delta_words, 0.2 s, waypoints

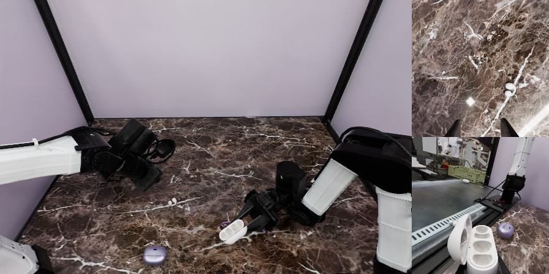R 73 537 293, -83 2 -55, -54 -20 81, 24. L -157 514 443, 23 84 50, 70 22 -68, 39. Camera 651, -1 64 77, 100 1 0

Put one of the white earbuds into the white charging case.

R up 2 tipaway 1 tipleft 1 close 24 L right 1 down 3 away 6 tipaway 2 cw 11 tipleft 11 open 1
